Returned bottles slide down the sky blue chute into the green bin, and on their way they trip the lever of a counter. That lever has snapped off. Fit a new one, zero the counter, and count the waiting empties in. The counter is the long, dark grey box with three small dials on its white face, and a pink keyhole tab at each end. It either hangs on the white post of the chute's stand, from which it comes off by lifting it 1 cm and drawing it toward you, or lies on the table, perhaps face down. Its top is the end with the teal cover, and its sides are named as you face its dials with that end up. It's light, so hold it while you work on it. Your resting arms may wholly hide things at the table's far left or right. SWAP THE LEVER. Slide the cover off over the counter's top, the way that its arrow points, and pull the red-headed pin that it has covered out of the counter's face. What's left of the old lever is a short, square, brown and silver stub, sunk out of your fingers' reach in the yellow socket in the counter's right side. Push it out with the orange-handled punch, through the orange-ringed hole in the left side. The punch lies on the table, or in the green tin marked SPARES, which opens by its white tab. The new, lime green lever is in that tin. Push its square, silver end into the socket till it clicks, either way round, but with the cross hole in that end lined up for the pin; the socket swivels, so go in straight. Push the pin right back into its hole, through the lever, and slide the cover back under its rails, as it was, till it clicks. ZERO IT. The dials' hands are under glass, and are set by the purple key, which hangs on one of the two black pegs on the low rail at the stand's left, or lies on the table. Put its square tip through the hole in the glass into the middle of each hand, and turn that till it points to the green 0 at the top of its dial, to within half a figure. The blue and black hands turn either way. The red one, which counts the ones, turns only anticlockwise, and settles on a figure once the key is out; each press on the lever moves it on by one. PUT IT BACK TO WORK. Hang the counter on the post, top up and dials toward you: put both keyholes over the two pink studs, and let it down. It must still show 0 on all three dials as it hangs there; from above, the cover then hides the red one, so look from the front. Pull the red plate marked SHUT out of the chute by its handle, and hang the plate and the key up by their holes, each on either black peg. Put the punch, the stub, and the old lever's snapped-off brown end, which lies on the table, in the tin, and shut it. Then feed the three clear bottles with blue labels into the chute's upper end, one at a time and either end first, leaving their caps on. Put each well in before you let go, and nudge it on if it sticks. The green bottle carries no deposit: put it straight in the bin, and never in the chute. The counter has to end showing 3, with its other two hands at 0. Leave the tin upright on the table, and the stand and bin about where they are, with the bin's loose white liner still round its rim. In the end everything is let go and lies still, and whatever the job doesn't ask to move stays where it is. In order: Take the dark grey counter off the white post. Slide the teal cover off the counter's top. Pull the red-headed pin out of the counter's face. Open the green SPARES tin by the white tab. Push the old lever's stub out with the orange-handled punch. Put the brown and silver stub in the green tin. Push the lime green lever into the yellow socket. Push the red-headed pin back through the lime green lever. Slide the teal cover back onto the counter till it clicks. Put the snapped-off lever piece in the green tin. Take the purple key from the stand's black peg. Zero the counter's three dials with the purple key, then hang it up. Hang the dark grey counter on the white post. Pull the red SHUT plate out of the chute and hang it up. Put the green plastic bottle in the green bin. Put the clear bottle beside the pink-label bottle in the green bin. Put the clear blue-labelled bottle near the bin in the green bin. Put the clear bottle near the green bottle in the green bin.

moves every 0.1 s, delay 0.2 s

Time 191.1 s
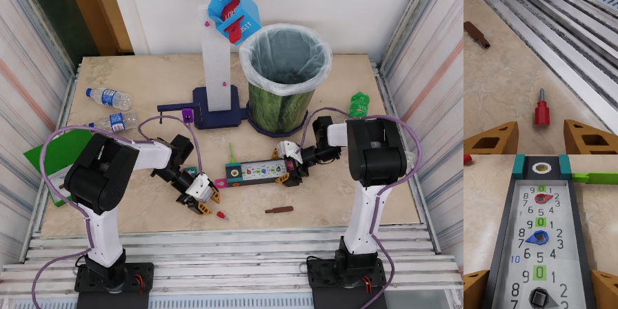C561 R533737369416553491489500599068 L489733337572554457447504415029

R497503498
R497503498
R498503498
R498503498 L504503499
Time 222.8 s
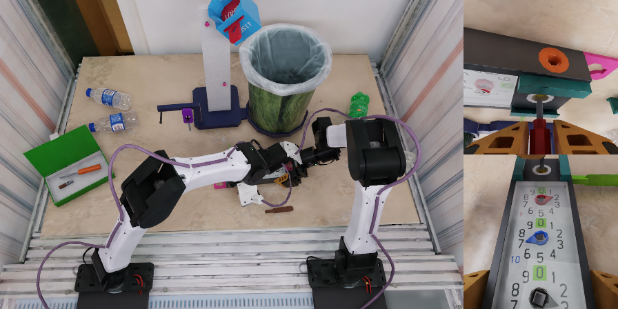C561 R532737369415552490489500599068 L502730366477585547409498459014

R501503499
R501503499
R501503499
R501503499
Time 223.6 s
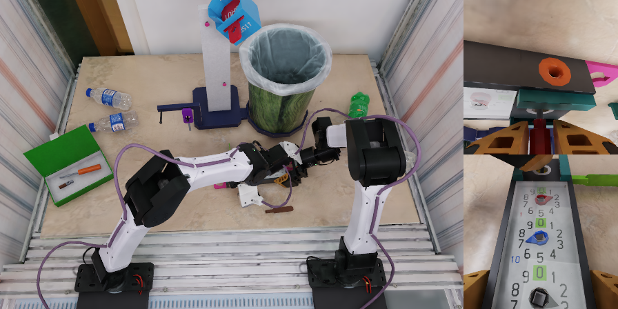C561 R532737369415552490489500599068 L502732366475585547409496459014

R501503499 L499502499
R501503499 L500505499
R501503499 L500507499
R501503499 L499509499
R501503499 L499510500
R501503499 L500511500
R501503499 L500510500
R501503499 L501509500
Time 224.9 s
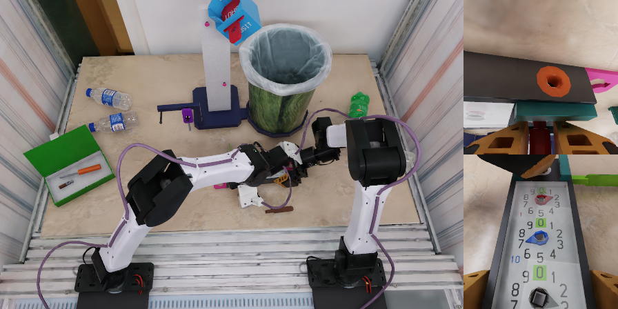C561 R532737369415552490489500599068 L502734366474585546409495459014

R501503499 L500504500
R501503499 L500504499
R501503499 L500504498
R501503499 L500504498
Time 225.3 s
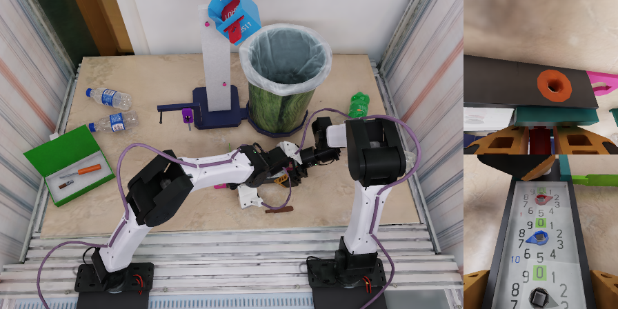C561 R532737369415552490489500599068 L502734366474585547409495459014

R501503499 L500504499
R501503499 L500504498
R501503499 L500504498
R501503499 L500504498
R501503499 L500504498
R501503499 L500504498
R501503499 L500503499
R501503499 L500501500500500500500
R501503499 L500501500500500500515
R501503499 L500501499500500500515
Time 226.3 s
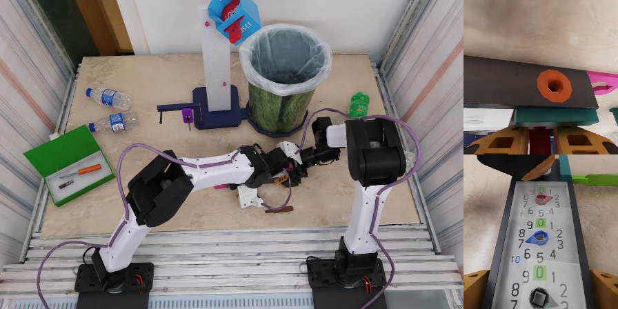C561 R532737369415552490489500599068 L502734366474584547409495459014

R501503499 L500502499500500500511
R501503499 L501502499
R501503499
R501503499
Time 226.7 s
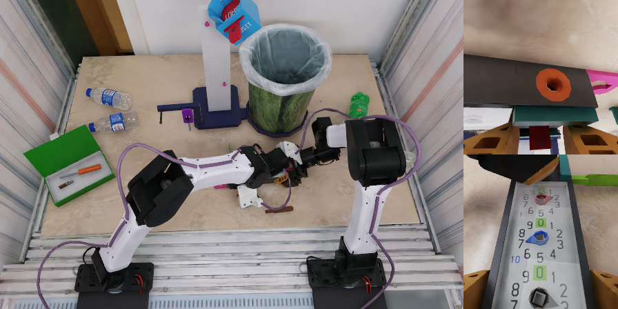C561 R532737369415552490489500599068 L502734366474584548409495459028

R501503499
R501503499
R501503499
R501503499
R501503499
R501503499
R501503499
R501503499
R501503499
R501503499
R501503499
R501503499
R501503499
R501503499 L501491496
R501503499 L502481492
R501503499 L502478491496497495500
R501503499 L503474490494495490500
R501503499 L499471493490491482507
R501503499 L495467495486486475507
R501503499 L489466497484482470508
R501503499 L485466503486480468505
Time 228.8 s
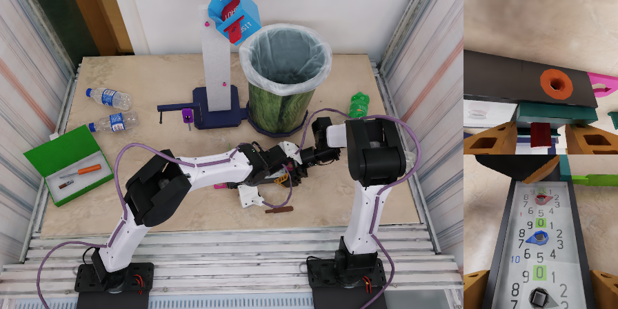C561 R532737369415552490489500599068 L502733365478588543411499455033

R501503499 L486467505487479467507
R501503499 L488468505488479466505
R501503500 L486470504488479467507
R501503499 L489471504488479466505
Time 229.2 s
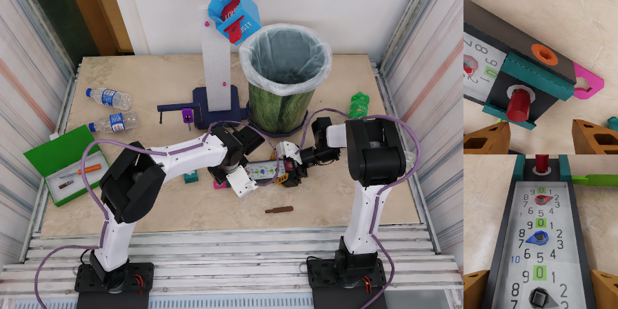C561 R532737369415551490489500599068 L495731366496597524424513437042

R501503499 L492471504489479465508
R501503499 L493471505489479464506
R501503499 L491472504489480465506
R501503499 L491472505490480465500
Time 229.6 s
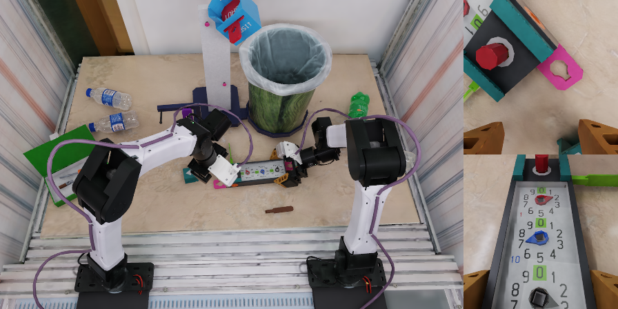C561 R532737369415551490489500599068 L486731366517598510446518418051

R501503499 L490472504491480465500
R501503499 L489472504491480464500
R501503499 L488471506492480464500
R501503499 L487471507493481464500
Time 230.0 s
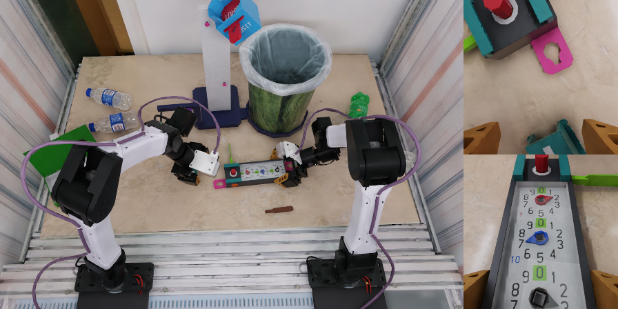C561 R532737369415551490489500599068 L477732365541591503473516405056

R501503499 L484471506494481466500
R501503499 L482472504495481468500
R501503499 L484474506498484474500
R501503499 L487477508501486480500
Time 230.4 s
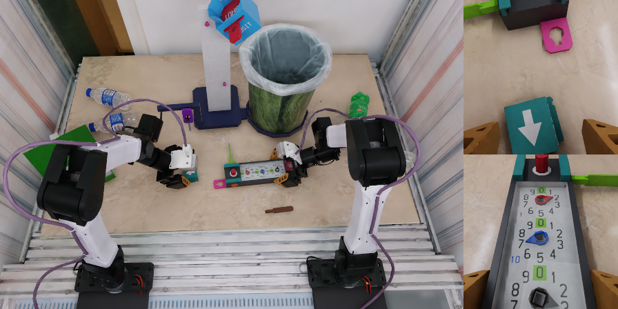C561 R532737369415551490489500599068 L468734364564577504500505400056

R501503499 L498480509503491485500
R501503499 L506483508503495489500
R501503499 L509480509504498491500
R501503499 L508480509504499493500
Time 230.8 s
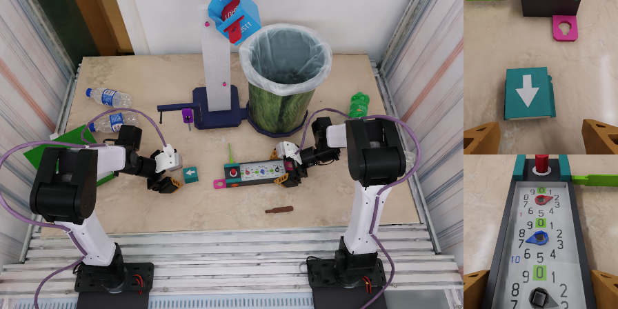C561 R532737369415551490489500599068 L462736363573567511516498401056

R501503499 L506481507503500494500
R501503500 L505482505503500495500
R501503499 L505483505503500496500
R501503500 L505483504503500496500
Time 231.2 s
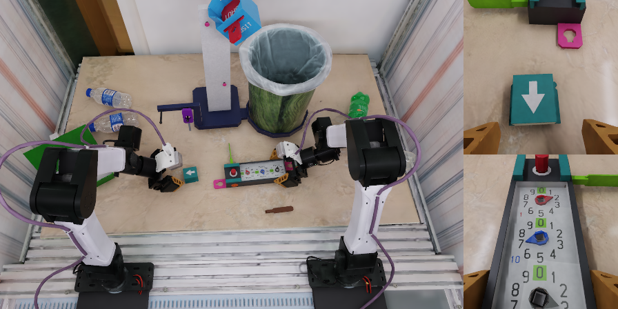C561 R532737369415551490489500599068 L463735364575565513518498402056

R501503500 L504484505503500496500
R501503499 L502485505504500497500
R501503499 L502488505503501498500
R501503499 L501492504
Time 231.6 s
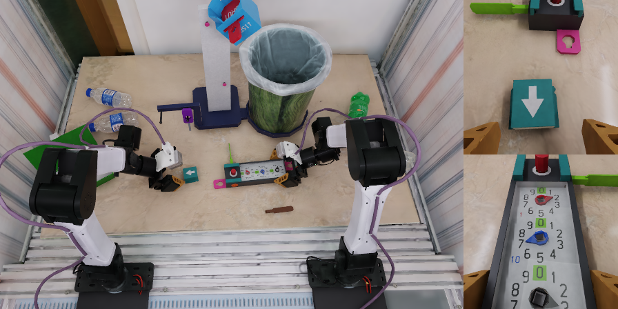C561 R532737369415551490489500599068 L464733364577563513518498402056

R501503499 L500496503
R501503499 L500498503
R501503499
R501503499
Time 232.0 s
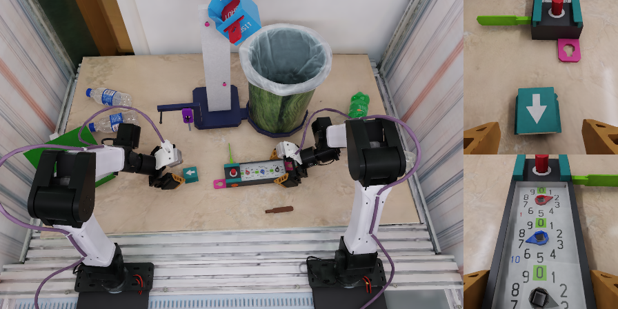C561 R532737369415551490489500599068 L464731365578561514518500402056

R501503499
R501503499 L499501499
R501503499 L499502498
R501503499 L500502498
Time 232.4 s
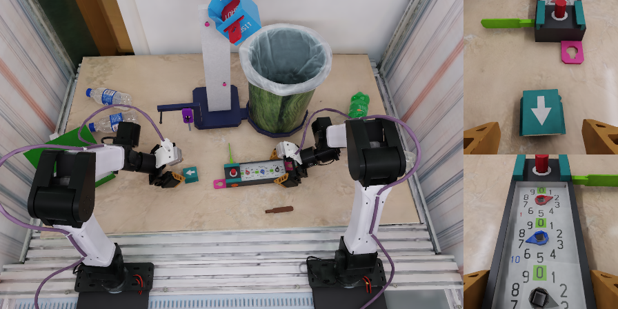C561 R532737369415551490489500599068 L464730366578561514518501402056

R501503499 L500502498
R501503499 L499502498
R501503500 L499502499
R501503499
R501503499
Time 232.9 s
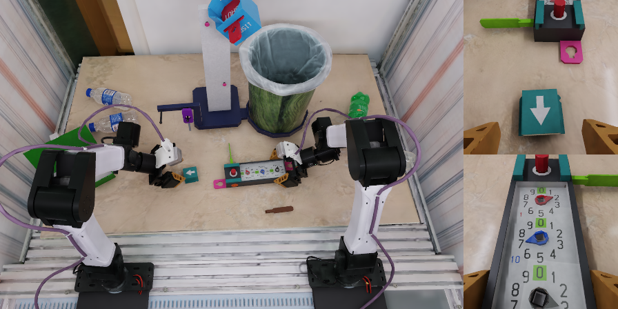C561 R532737369415551490489500599068 L464730366578561514517500402056

R501503499
R501503499 L503504504502499500500
R501503499 L506507508504498500500
R501503499 L508511508503497500500
R501503499 L509516506502497500500
R501503499 L506518502500497501500
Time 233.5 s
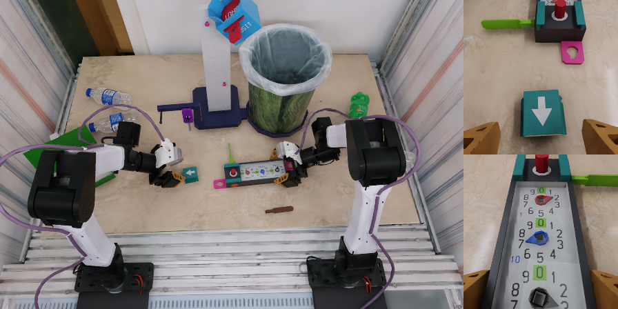C561 R532737369415551490489500599068 L465730367578561515517502402056

R501503499 L504521499498497501500
R501503499 L503520499497496502500
R501503499 L504521498497497502500
R501503499 L503520498497497502500
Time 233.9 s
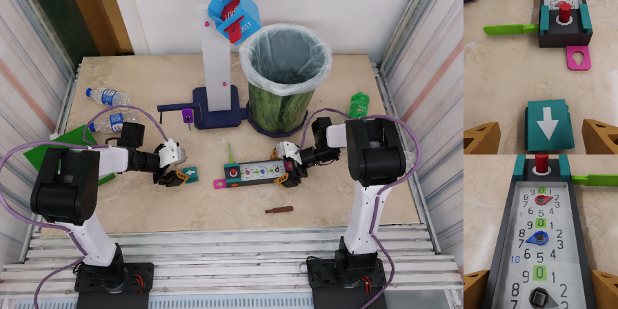C561 R532737369415551490489500599068 L467731368579559516517504402056

R501503500 L502520498497497502500
R501503499 L502520498497497502500
R501503499 L503520497497497502500
R501503499 L502518497497497502500
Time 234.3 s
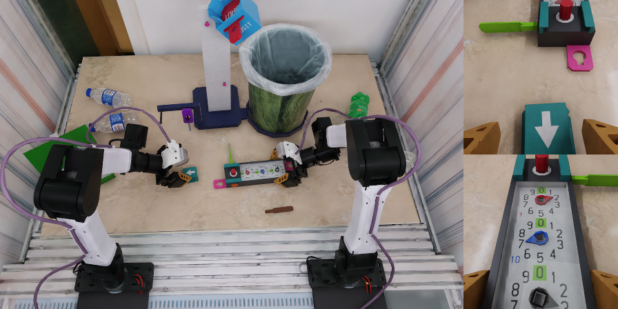C561 R532737369415551490489500599068 L469734368579560516518503402056

R501503499 L500516497498497502500
R501503499 L499514498498497503500
R501503499 L498514498498497503500
R501503499 L498514497498497503500
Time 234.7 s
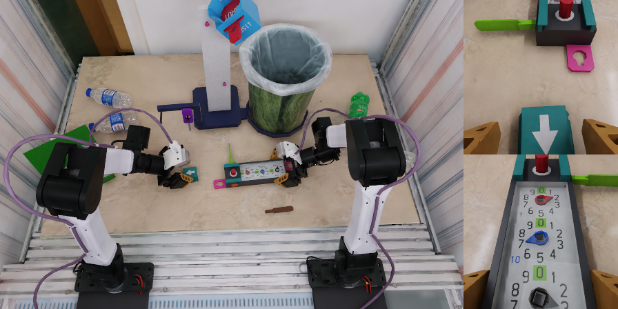C561 R532737369415551490489500599068 L470735368579560515518502402056

R501503499 L499514497498497502500
R501503499 L499512497498498502500
R501503500 L499507500
R501503499 L499502502
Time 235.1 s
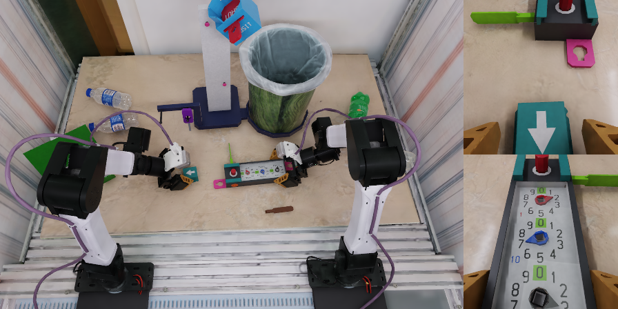C561 R532737369415551490489500599068 L469737367578561515519500402056

R501503499
R501503499
R501503500
R501503499
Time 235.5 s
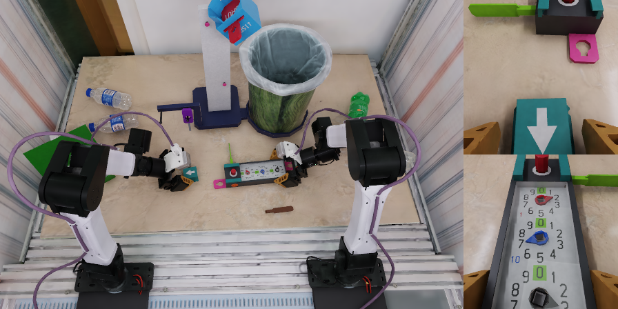C561 R532737369415551490489500599068 L469738367577562516520500402056

R501503499
R501503499 L500500499500500500495
R501503499 L500500499500500500495
R501503499 L500500499500500500495
R501503499 L500499500500500500495
R501503499 L500499500500500500495
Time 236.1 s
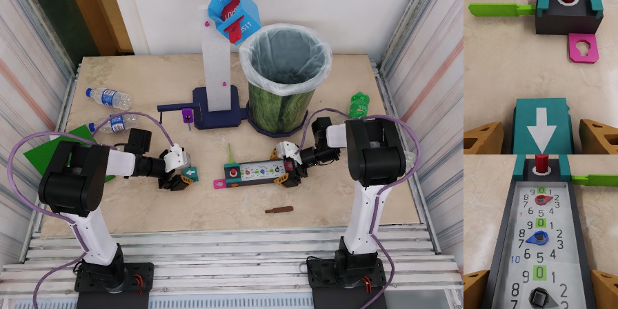C561 R532737369415551490489500599068 L469739367577562516520500402051

R501503499 L500499500500500500495
R501503500 L500499500500500500495
R501503499 L500499500500500500495
R501503499 L500499500500500500495
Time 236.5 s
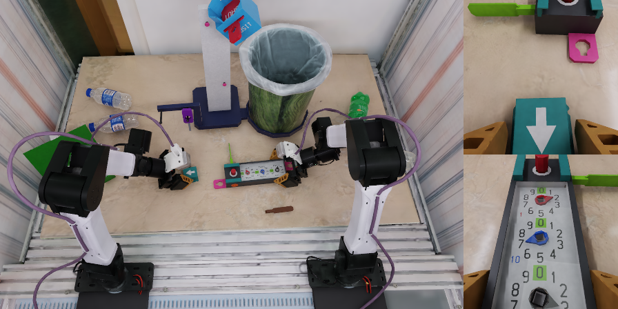C561 R532737369415551490489500599068 L469739367577562516520500402044

R501503499 L500499500500500500495
R501503499 L500499500500500500495
R501503499 L500499500500500500495
R501503499 L500499500500500500495
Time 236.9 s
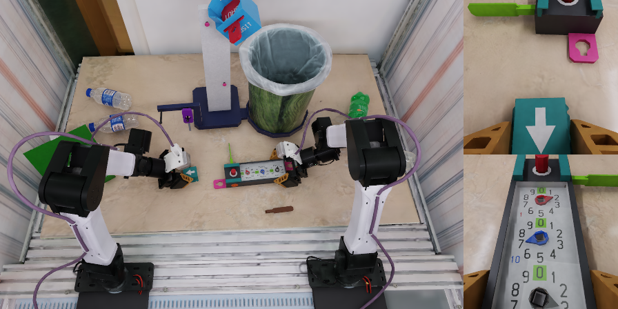C561 R532737369415551490489500599068 L469739367577562516520500402037

R501503500 L500499500500500500495
R501503500 L500499500500500500495
R501503499 L500500500500500500508
R501503499
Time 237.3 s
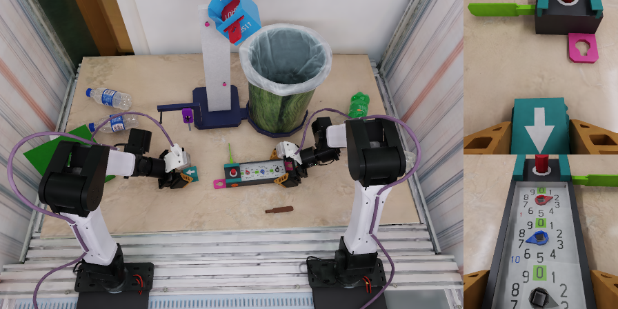C561 R532737369415551490489500599068 L469739367577562516520500402036

R501503499
R501503499
R501503500
R501503499
R501503499
R501503499
R501503499
R501503499
R501503499
R501503500
R501503500
R501503499 L501488499
R501503499 L502477499
R501503499 L512468499500501499500
R501503499 L523462500501502498500
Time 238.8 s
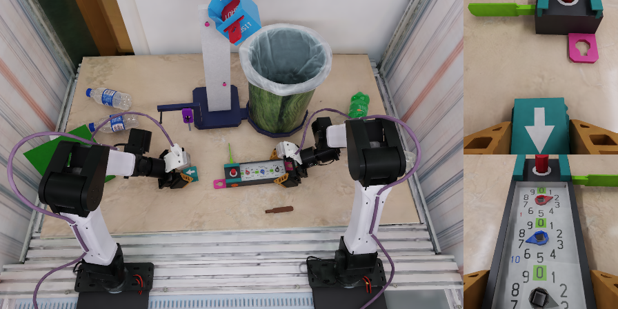C561 R532737369415551490489500599068 L469738367577562516520500402036

R501503499 L535471498501504498500
R501503499 L539480496501505499500
R501503499 L536492496500504501500
R501503500 L533496501501503501500
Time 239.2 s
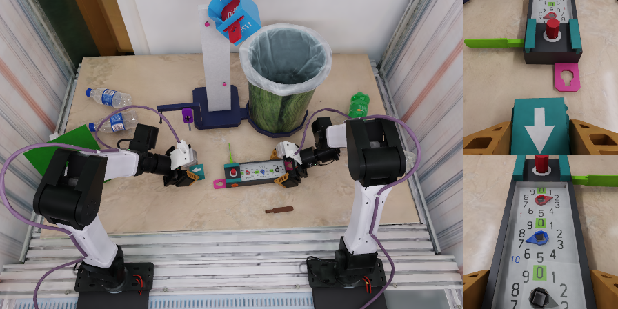C561 R532737369415551490489500599068 L477731364578561512516500401036

R501503500 L525497509
R501503499 L520499514503499499500
R501503499 L516499516504498499500
R501503499 L516497517504498499500
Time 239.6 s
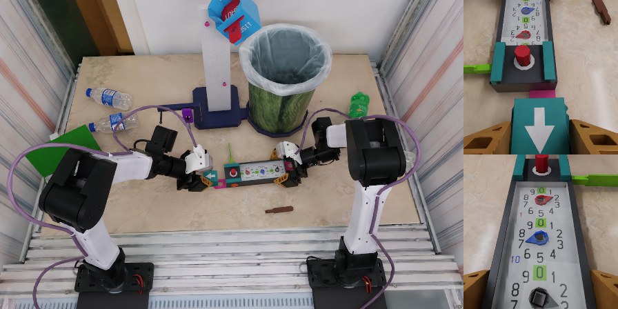C561 R532737369415551490489500599068 L486731360577563506510497401036

R501503499 L513494516505499498500
R501503499 L510493516505499498500
R501503500 L506494514505499498500
R501503499 L506495514505499498500
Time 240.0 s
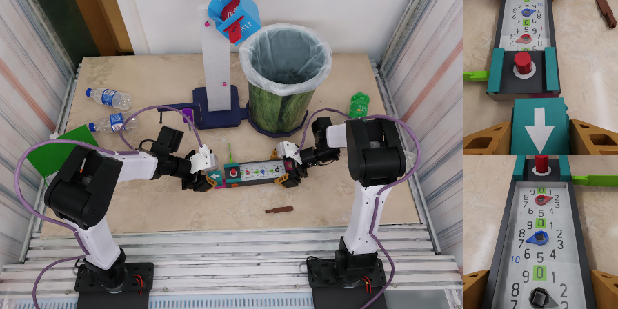C561 R532737369415551490489500599068 L489732361577563506511496401036

R501503500 L506495513504499498500
R501503500 L506495513504499499500
R501503499 L505495511504500499500
R501503499 L504496507503500499500
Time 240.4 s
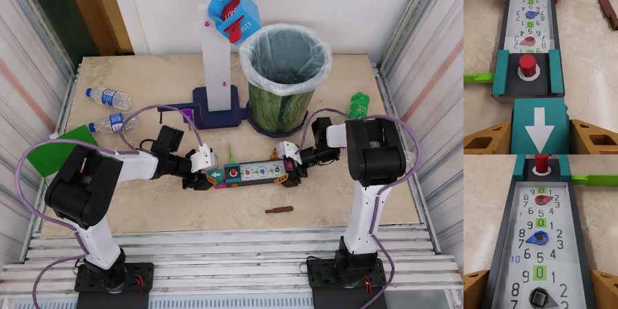C561 R532737369415551490489500599068 L489732362577563507512497401036

R501503499 L502499503
R501503499
R501503499
R501503500
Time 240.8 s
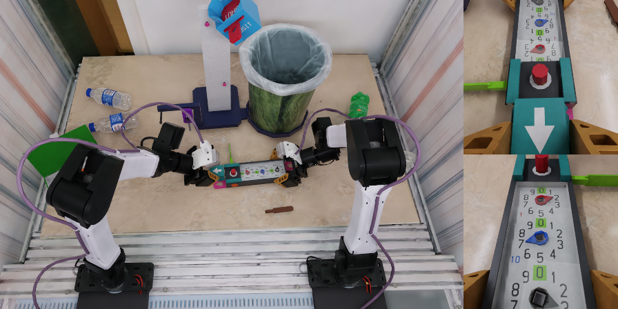C561 R532737369415551490489500599068 L490731364578562509512500401036

R501503499
R501503499
R501503499 L501500499
R501503499 L502500500
R501503499 L504501500
R501503499 L504501501500499501500
R501503499 L503501502
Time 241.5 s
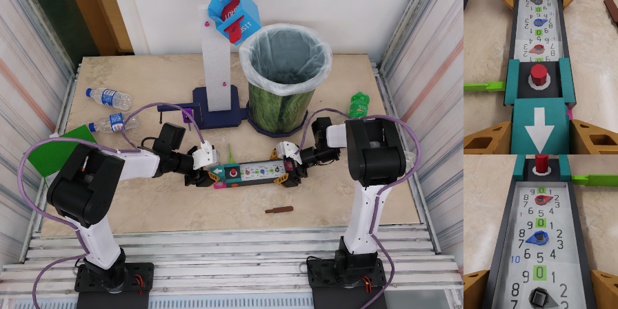C561 R532737369415551490489500599068 L491731364578562509511500401036

R501503499 L502500503501499502500
R501503499 L501501503
R501503499 L501502502501499502500
R501503499 L500503501
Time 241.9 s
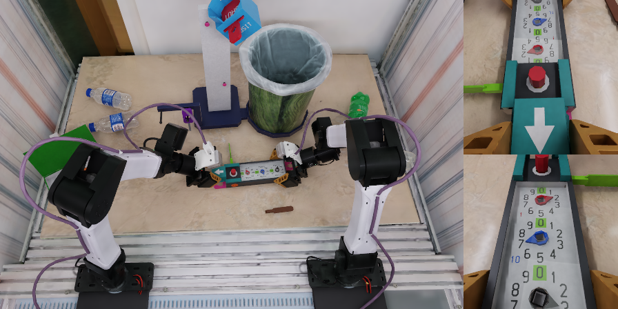C561 R532737369415551490489500599068 L492731364577563509512500401036

R501503499 L500503501500499503500
R501503499 L499502501500499502500
R501503499 L499501501500499501500
R501503499 L498500500499500499500
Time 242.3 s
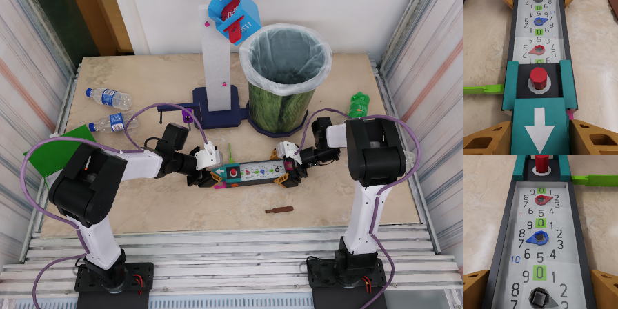C561 R532737369415551490489500599068 L492732364576564510512501401036

R501503499 L498499500
R501503499 L498497500499500498500
R501503499 L498496500499501497500
R501503499 L500498499499500498500
R501503500 L502500499499500500500
R501503499 L502500499
R501503499
R501503499
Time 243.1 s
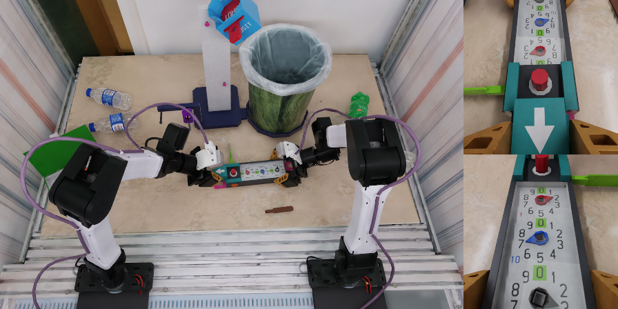C561 R532737369415551490489500599068 L492732364576564510513501401036

R501503499
R501503499
R501503499
R501503499
R501503499
R501503499
R501503499
R501503499
R501503499
R501503500
R501503499 L505500500500501499500
R501503499 L511500500500501498500
R501503499 L516500500501501497500
R501503499 L519499501501501496500
R501503499 L518499502501501496500
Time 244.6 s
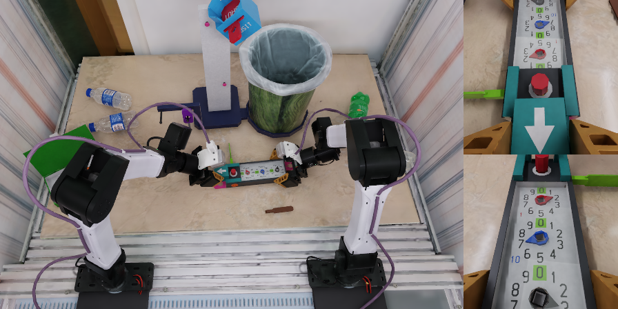C561 R532737369415551490489500599068 L494732364577564510512500401036

R501503499 L518498502501501496500
R501503500 L516497501502501496500
R501503499 L515496501502501496500
R501503500 L511496501502501497500
